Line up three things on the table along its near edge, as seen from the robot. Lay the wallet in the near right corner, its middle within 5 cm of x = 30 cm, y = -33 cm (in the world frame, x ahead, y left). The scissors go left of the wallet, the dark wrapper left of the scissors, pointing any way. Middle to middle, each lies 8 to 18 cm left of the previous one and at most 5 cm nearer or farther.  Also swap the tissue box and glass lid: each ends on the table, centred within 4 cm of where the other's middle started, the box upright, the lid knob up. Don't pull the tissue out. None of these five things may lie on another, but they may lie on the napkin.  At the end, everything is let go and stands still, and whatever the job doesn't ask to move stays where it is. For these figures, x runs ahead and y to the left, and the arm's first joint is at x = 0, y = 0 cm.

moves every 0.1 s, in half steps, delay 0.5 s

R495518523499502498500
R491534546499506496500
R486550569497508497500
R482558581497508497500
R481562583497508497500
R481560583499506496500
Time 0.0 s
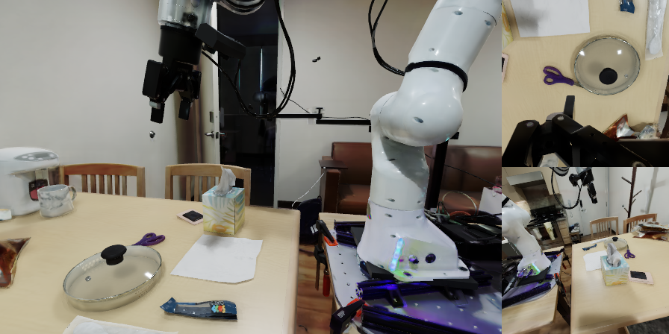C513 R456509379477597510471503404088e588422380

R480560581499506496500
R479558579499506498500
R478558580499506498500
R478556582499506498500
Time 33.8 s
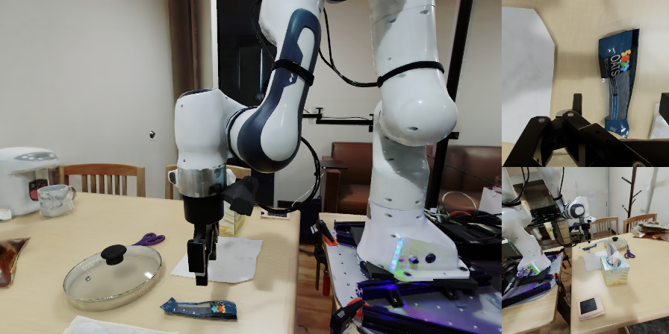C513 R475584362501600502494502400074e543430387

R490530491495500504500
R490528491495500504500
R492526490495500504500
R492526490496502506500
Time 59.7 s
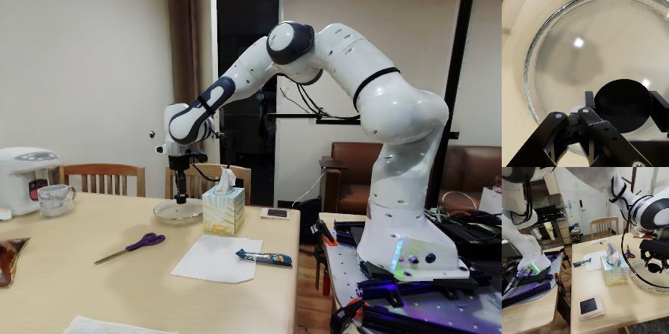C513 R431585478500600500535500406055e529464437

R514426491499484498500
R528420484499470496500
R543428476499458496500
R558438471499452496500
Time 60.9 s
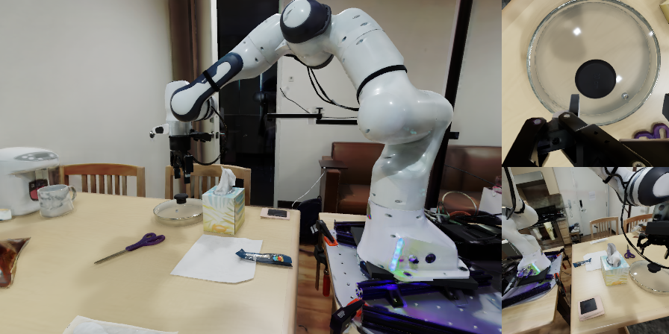C513 R436565473499600499567500425080e538451433

R578452462504448499500
R576452462504448499500
R562466472504462499500
R545480484504478499500
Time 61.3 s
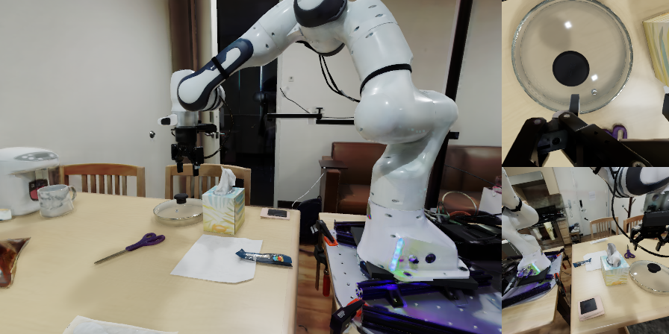C513 R443557468499600499584500446080e545443429

R531494493504490499500
R522500496
R516502498
R515502499
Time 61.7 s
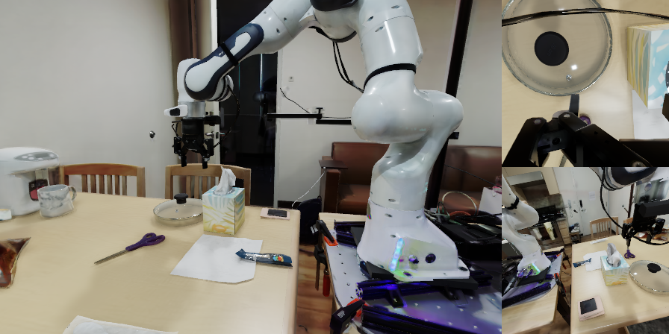C513 R450550463499600498595500468080e551436424

R511500500
R505498502
hold
hold
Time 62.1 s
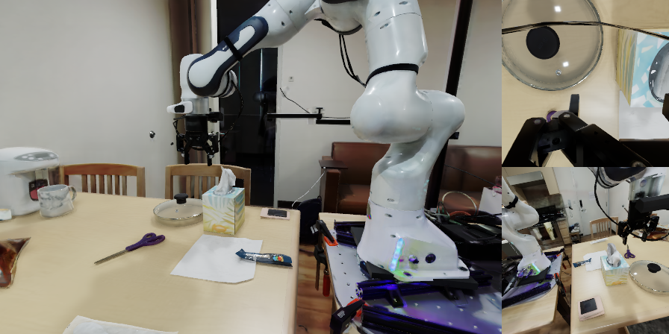C513 R453549462500600499596500472080e553434421

hold
hold
hold
hold
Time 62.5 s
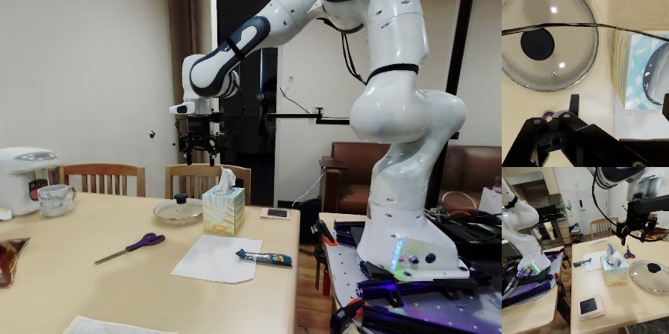C513 R454549462500600500596500472080e554433421

R501524502500500500472
R502546506499500498472
R515564501499500498475
R525574499499500498485
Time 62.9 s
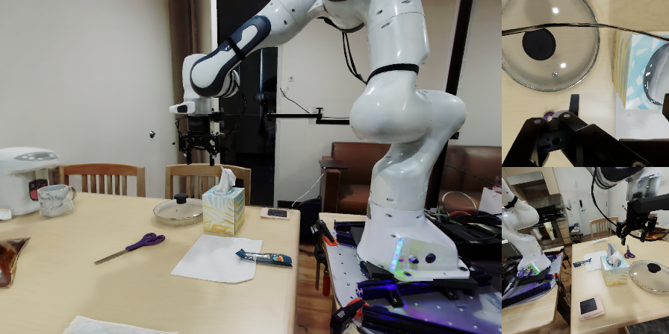C513 R454549462500600500596500472080e554433420

R538570495500500500494
R546560492
R541550496
R534544499
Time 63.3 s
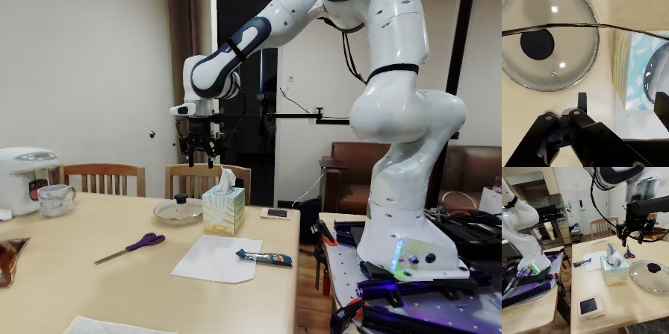C513 R455552461500600500596500472058e554433421

R520538503506498498500
R508536506506498498500
R500534506
R494528506
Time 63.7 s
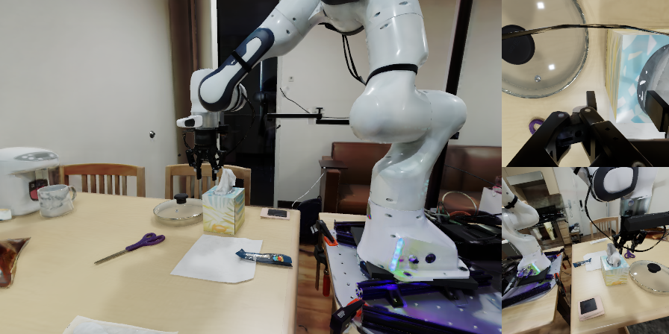C513 R461562459499600497596500472052e555434422

R491528503
R489530504
R488532502
R488532502
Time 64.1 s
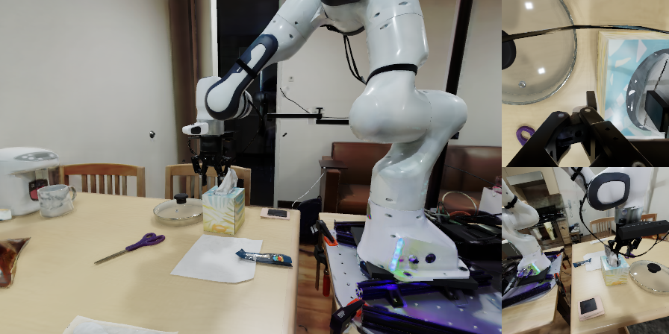C513 R464566459499600498596500473052e555434423

R488534502
R488528502
R488522502
R489516504
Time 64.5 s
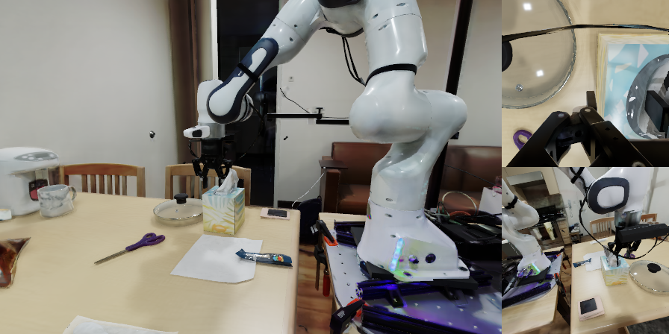C513 R464569460499600499596501473052e555435425

R489512504
R489510504
R489506504
R491504505
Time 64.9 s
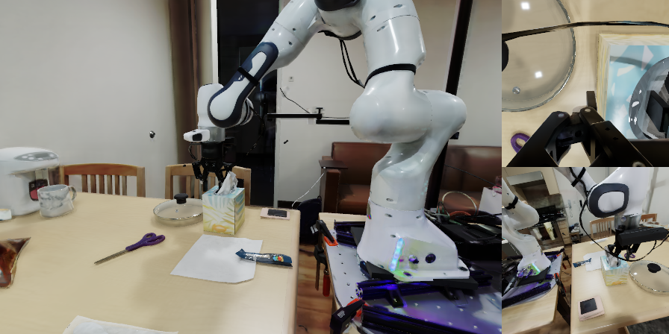C513 R464571459499600498596501473052e554436426

R496502506
hold
hold
hold
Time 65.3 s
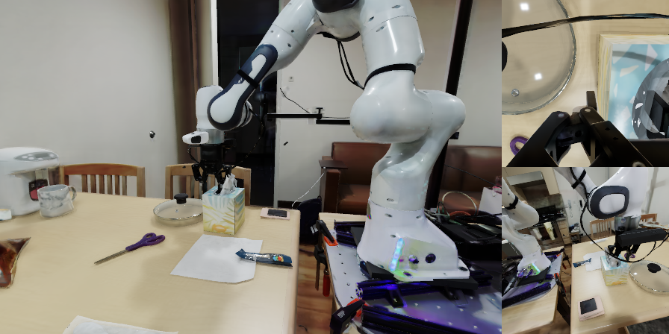C513 R464573459500600500596500473052e553437427

R504498499
R504498499
R504498499
R504498499
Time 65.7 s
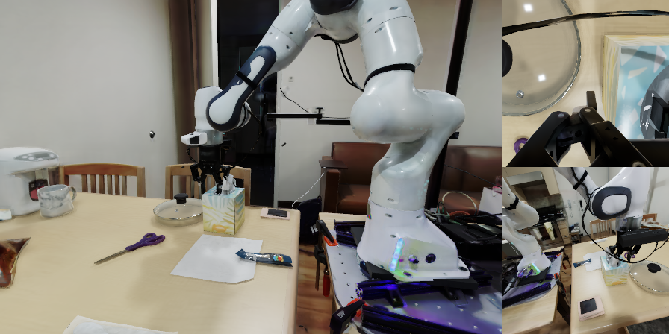C513 R462573460499600500596501472052e552438427

R504498499
R504498499
R504498499
R504498499499500498460
R502498499499500498460
R502498499500500500460
R500496500500500500461
R498496501500500500470
R498496501500500500478
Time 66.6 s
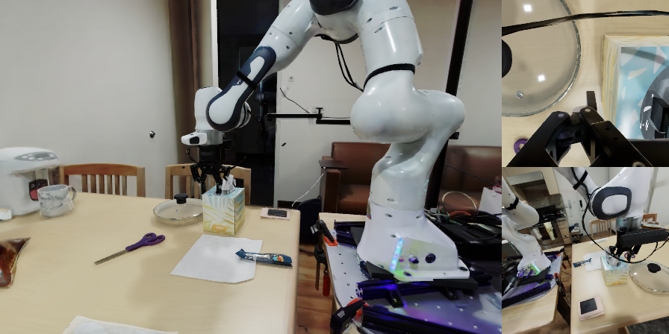C513 R463573460500600500596500472049e552438428

R498498501500500500481
R497498499500500500481
R497498499500500500481
R499498498
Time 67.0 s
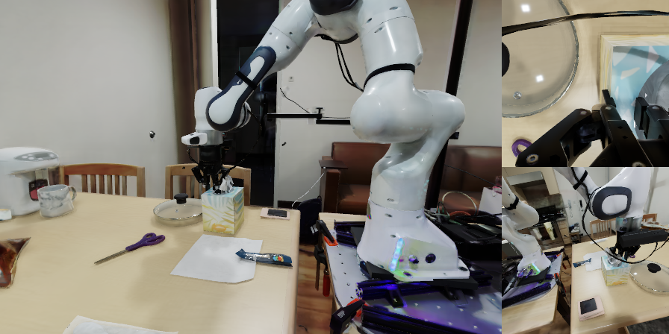C513 R463573460500600500596500472020e552438428

R500498500
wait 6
R497474492
R493448487
R482440466
R475444447
R469460430
R466476421
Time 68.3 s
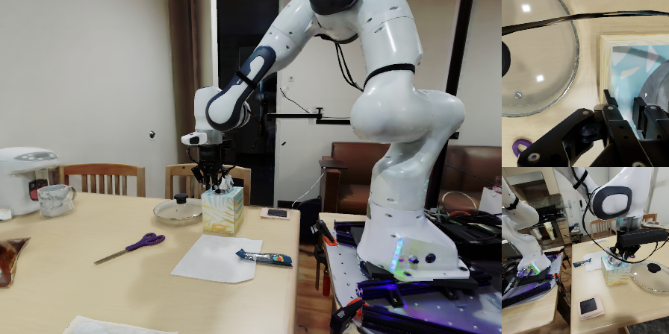C513 R463573460500600500596500472019e552437427

R464488417
R464496415
R462498416
R460498419
